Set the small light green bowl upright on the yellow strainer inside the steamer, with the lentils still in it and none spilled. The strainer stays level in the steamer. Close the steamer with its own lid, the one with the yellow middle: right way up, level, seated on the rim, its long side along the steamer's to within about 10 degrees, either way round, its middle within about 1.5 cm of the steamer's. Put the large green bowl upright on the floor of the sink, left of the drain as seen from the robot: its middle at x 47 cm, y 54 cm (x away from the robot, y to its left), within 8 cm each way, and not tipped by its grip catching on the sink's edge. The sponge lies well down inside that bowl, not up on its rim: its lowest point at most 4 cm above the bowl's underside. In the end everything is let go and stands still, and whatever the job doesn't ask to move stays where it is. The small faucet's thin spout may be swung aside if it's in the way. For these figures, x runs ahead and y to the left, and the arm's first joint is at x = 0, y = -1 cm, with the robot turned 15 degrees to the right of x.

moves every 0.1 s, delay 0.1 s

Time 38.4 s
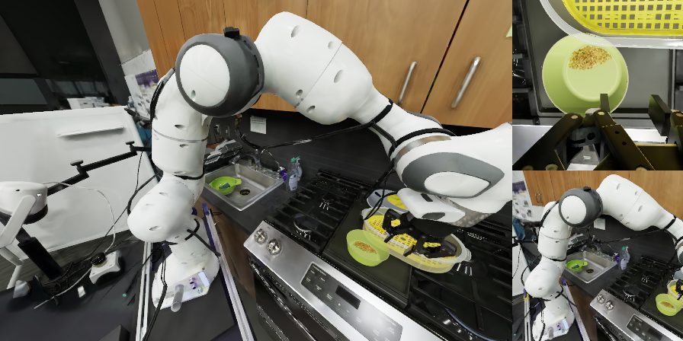C529 R596611324495597524564521426044e489503332

R508505499
R506505498
R506506498
R506506497
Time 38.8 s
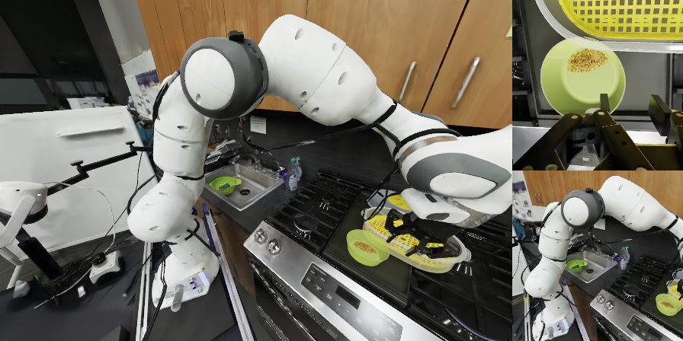C529 R597611324495597524564522427044e490504332

R505506497
R503504497
R501502497
R500499498
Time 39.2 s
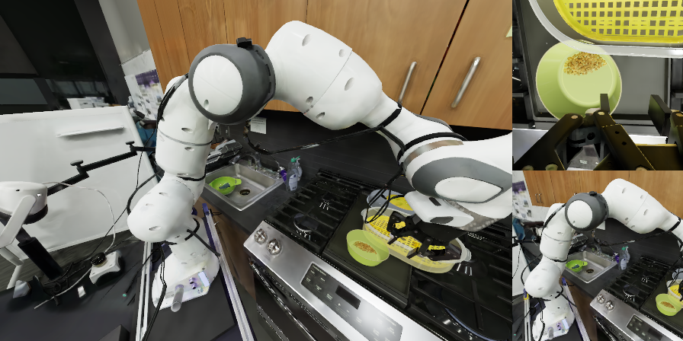C529 R598613324493597525564523427044e493506331

R499497499
R499497501
R498498501
R498499501
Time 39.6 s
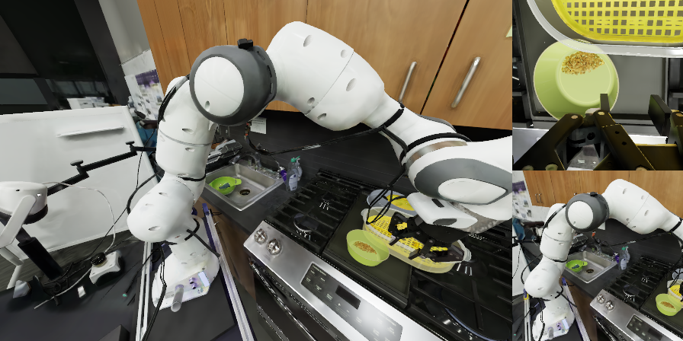C529 R599612323493597525565524427044e493507331

R498499501
R498499501
R498499501
R498499501
R495511504501500499500
R492522506502500499500
R491536509503500498500
R492545510
R495544511
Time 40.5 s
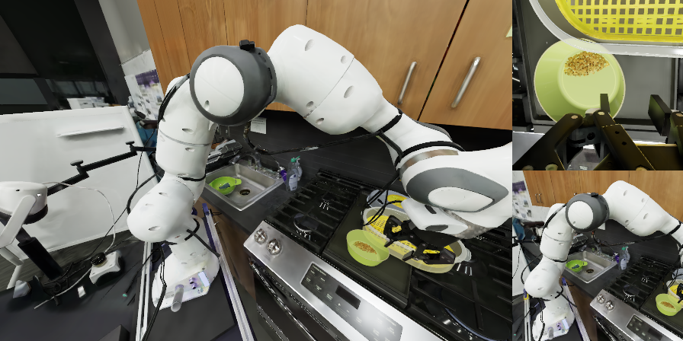C529 R597616324493596528565525428044e493507331

R499541510
R502528508
R504517504
R505508502
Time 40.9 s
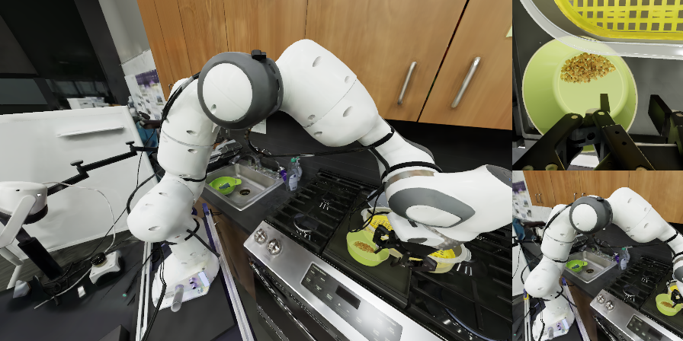C529 R595628327494596529565526428044e495508331

R505504501
R505504501
R505504501
R503504502
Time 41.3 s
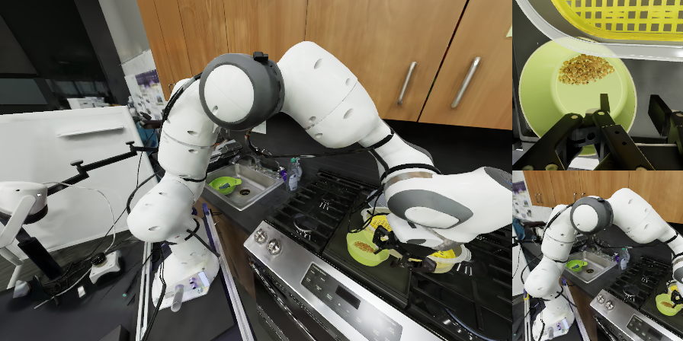C529 R595628327494596529565526428044e495509331

R502504502
R501504501
R500503501
hold
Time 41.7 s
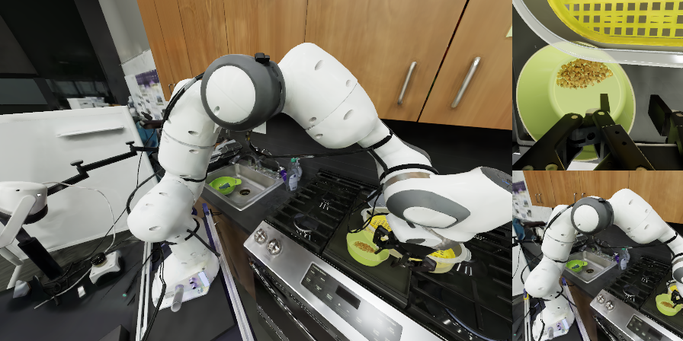C529 R596629328495596528565525428044e496509331

hold
hold
hold
R500499499500500500460
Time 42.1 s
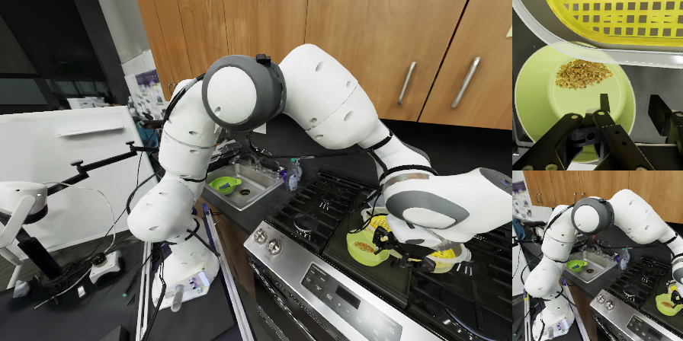C529 R596630328495596528565525428044e496509331

R499499499500500500460
R499499499500500500460
R499499499500500500473
R499499499500500500489
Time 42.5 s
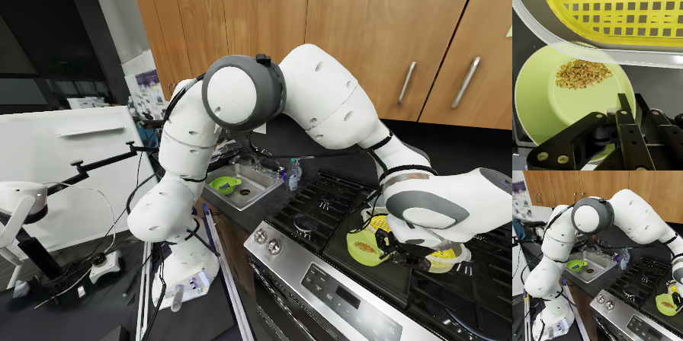C529 R596630328495596528565525428007e496509331

hold
R498499499
R498499499
R490498499
R481497499
R473491497500499500497
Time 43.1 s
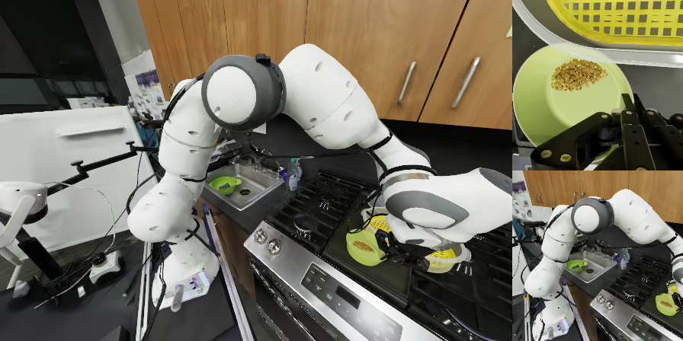C529 R596630328495596528565525428003e496509331

R467484495501498500497
R475465490501496499497
R484448486502494499497
R503438487502496499497
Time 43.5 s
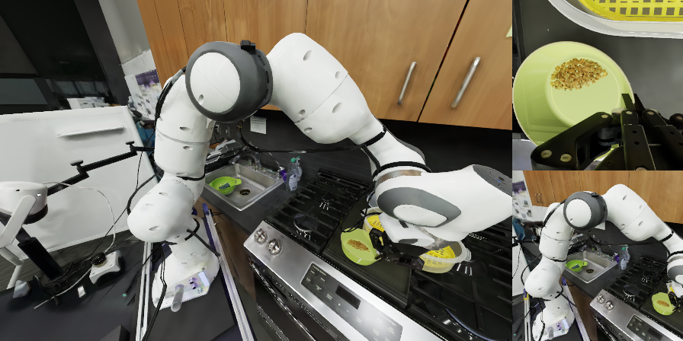C529 R590625326495596529567525430003e491505331

R521433489501499499497
R544446499499504499497
R560462507497509500497
R569481514496514501497
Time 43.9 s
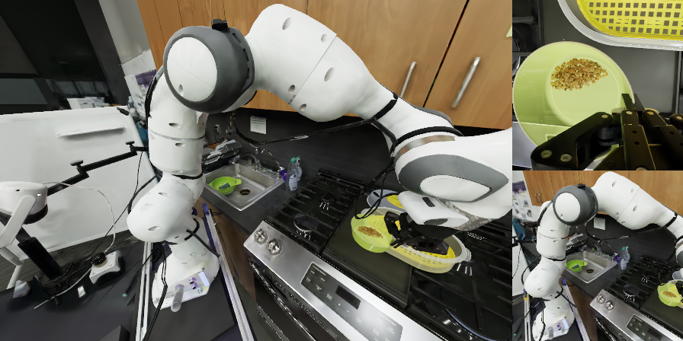C529 R596606325499595531568524430003e487502331

R575497518495516501497
R577508520495517501497
R576512519495517501497
R565512513495514501497
